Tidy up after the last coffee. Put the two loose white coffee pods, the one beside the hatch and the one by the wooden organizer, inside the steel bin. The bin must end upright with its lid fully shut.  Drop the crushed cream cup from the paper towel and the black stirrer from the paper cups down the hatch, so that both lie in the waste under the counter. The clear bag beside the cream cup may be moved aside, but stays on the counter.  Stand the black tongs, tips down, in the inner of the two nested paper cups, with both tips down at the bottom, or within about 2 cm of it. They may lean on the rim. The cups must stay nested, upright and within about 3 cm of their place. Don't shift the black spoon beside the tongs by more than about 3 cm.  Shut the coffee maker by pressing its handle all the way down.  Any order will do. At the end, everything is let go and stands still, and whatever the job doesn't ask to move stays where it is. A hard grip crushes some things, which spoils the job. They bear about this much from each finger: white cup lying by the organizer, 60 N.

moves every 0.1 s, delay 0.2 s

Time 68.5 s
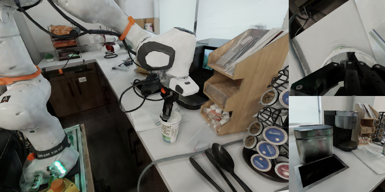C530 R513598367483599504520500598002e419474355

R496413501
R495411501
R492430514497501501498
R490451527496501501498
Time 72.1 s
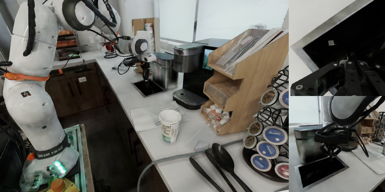C530 R495607486501600501520499598002e433493395

hold
hold
hold
hold
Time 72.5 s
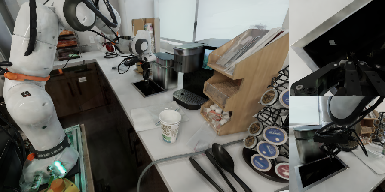C530 R495607486500600500520500598002e433493395

hold
R500500500500500500520
R500499500500500500520
R500499500500500500517
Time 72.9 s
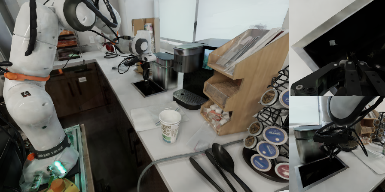C530 R495607486500600500520500598003e433494395

R500499500500500500509
hold
hold
hold
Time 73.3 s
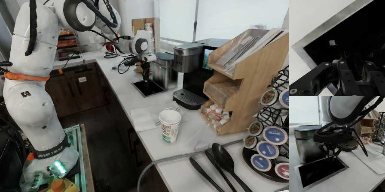C530 R494607486500600500520500598022e433494395

R499490491501501500500
R498481483501503501500
R495464467502507502500
R490448453504510503500
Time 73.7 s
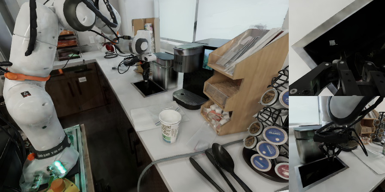C530 R495607486500600500521500598022e433493394

R487440440505512504500
R484438431505513505500
R487447424505513505500
R490457421506513505500
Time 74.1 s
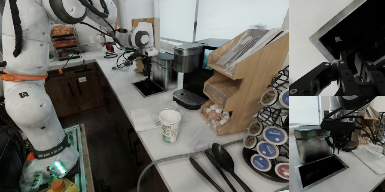C530 R497594476498600502530499595022e429486386

R497472417506513505508
R502483415507513506508
R508493413507513506511
R511499413507513505505
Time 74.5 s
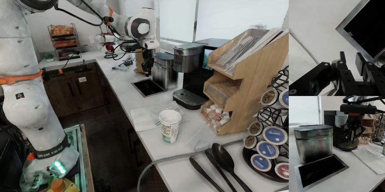C530 R499580455495600505544497590027e420477373

R514502414508513505509
R514503416508513505500
R515502418508514505509
R515502420508514505500
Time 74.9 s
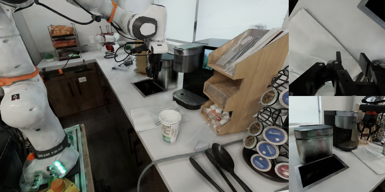C530 R507580429491599510557497582039e416474364

R516501421509514504508
R517501422509513504505
R518502423509513504509
R519502424509513504505
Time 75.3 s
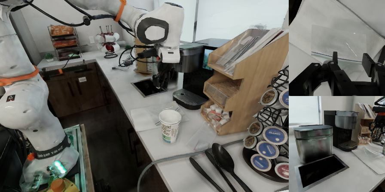C530 R515581403488598516569497572048e416474358

R522502425508514504509
R526503426508514504505
R530504426508514504510
R533505426508513504506
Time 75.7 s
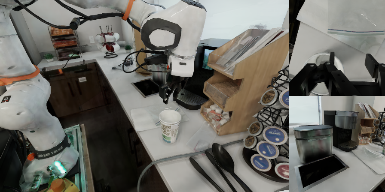C530 R521581377487596523580496560058e418474354

R535509426507513504510
R537512426507513504505
R537520429507513503506
R538526430506512503500
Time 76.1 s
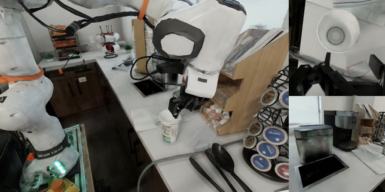C530 R529581353487594530588498547069e426477352

R538535433505510503500
R538541435505508502500
R536545443504506501500
R534546448504505501500
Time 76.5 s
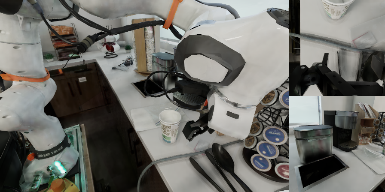C530 R537588332487593536594500535074e440485348

R530540457503504500500
R527533464503503499500
R522521474502502498500
R518512482502501498500
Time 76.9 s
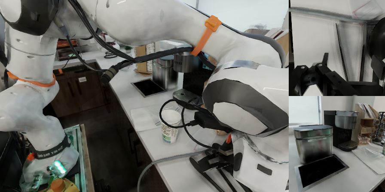C530 R544602318486591539596502529074e454496343

R514504489502501498500
R511499494502501497500
R509497495502501497500
R507497496502501497500
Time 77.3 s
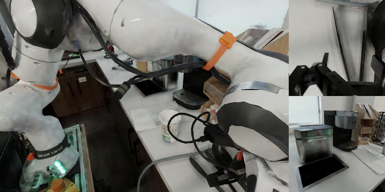C530 R547607313486591539596503528074e459502341

R506497496502501497500
R506498496502501497500
R504499496
R503500496
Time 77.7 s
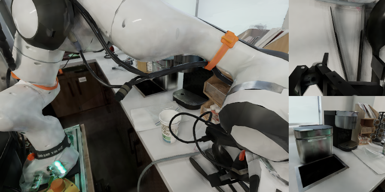C530 R548607313487591540596502527074e460503341

R501501498
hold
hold
hold
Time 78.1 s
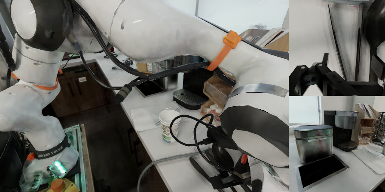C530 R549607312489590541596500527074e460503340

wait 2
R500504503499498500500
R500509506500497500500
R500514507500497500500
R500517506
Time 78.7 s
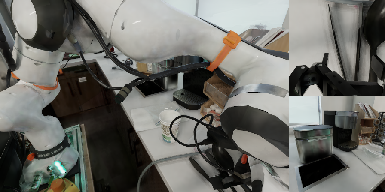C530 R549607312488590541596500528074e460503340

R500519503
R501520501
R502519499
R503519499
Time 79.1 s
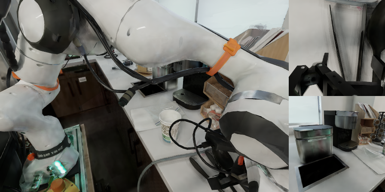C530 R549611314486590541595501530074e461505341

R503516499
R503513500
R503508500
R503505500
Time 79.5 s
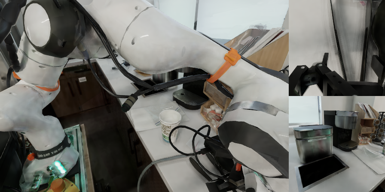C530 R548616314486590541595501530074e463507341

R504503500
R504502501
R502502501
R500502502
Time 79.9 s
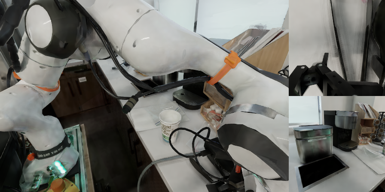C530 R549617314486590541595501530074e463508341

R498501501
R498500500
R498498500
R498497500
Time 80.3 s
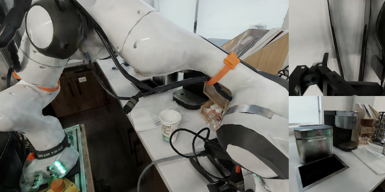C530 R550618314487591540595500530074e463508341

R498497501
R498497501
R499497502
R499497501
R499498501
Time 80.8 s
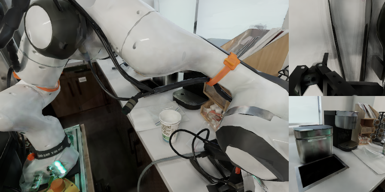C530 R550618314488590541595500530074e463507340

hold
hold
hold
R500501500499499501460
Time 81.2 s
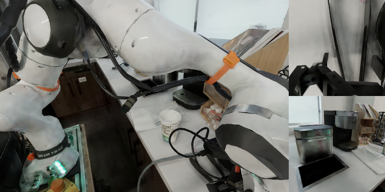C530 R549617314488590541595499530074e463507340

R500501500499499501460
R500501499499499501460
R500501499499499501460
R500501498499499501460
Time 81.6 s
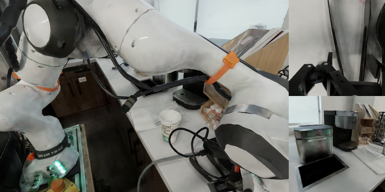C530 R549617314488590541595499530057e463507340

R500501499499500501460
R500501499499500500466
R501501499500500500475
R501501499500500500480
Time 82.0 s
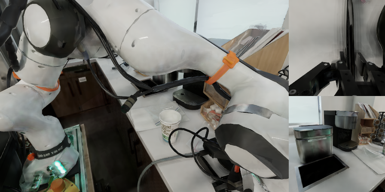C530 R549617314487590541595500530023e463507340

R501501499500500500480
R501488499500500500480
R501474499
R498450502497500499490
R494428506494500499490
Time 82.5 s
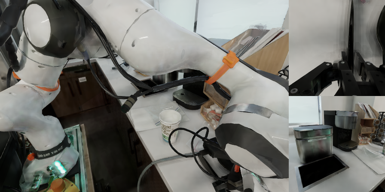C530 R549617314487591540595500531020e462506341

R486413516486500496490
R477407526479500494490
R470410534475500492490
R465416539475500490490
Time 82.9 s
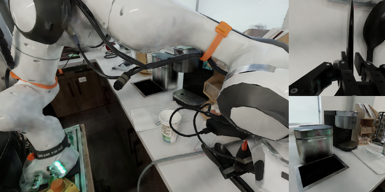C530 R551599313490595530595500532020e455498344

R462432540477499490490
R461446537478499490490
R461461536477499490490
R463470536476499489490
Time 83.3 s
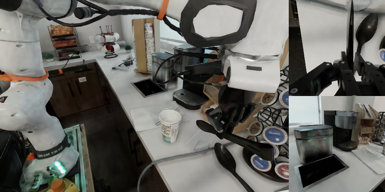C530 R546572323498600499594502533020e434481352

R464477541474499488490
R464479544474498487490
R464484545473498487490
R464488544473498488490
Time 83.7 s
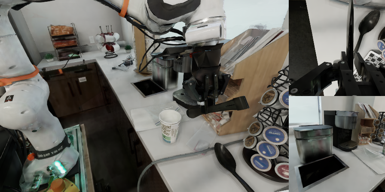C530 R538560333509595469594502534020e415474351

R462495542473499489490
R461499540472500490490
R464503536473501491490
R467505532475502492490
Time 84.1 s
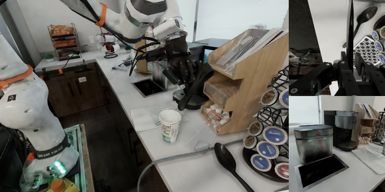C530 R530555348523579443593499536020e404472351

R475505522481502494490
R483505513485502497490
R490505503491502499490
R494505497495502501490
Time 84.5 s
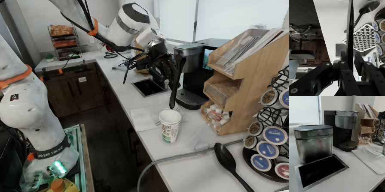C530 R521555360531561427593498537020e403472354

R496504495497502502490
R496503495497502502490
R495504495498502502490
R495504495498502503490
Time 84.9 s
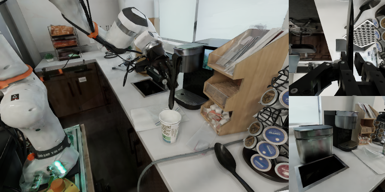C530 R521555361532557424593497537020e404472355

R496504497498501502490
R497504498
R498503500
hold
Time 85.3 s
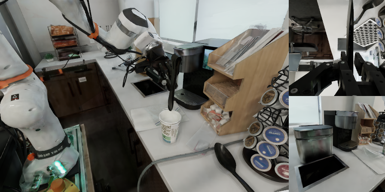C530 R520556360530556423593499536020e404472355

hold
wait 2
R500509504
R500519508
R500532508
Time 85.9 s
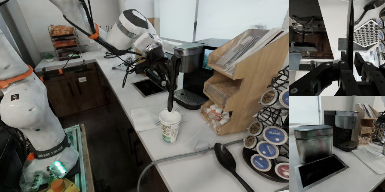C530 R519557360530555422593500536020e405472356

R501542507
R503547505
R505549503
R506546502
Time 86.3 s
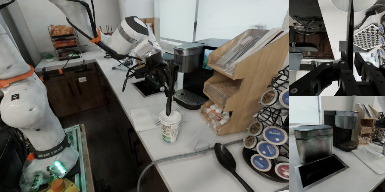C530 R518564361529555421594501535020e408472358

R506542501
R507535500
R507530499503499499490
R507526498503499499490
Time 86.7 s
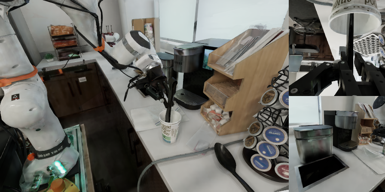C530 R518577362529554421594501535020e414474362

R507525498503499499490
R506522498503499499490
R506520498
R506514498
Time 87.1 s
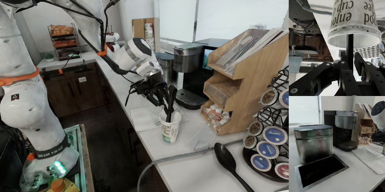C530 R518584362529554421594502535020e417475364

R506510498
R506507498
R506505498503500499490
R506505498503500499490
